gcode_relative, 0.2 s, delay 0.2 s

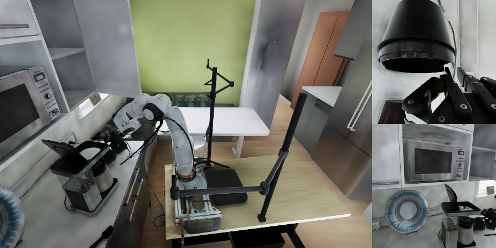R 605 -280 129, 82 10 -56, 57 -13 81, 20. Camera 79 891 976, -8 -86 -50, -100 9 0

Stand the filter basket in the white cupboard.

G91 G1 X-0.3 Y-0.5 Z0.2 A0.0 B0.0 C0.0 S20.6
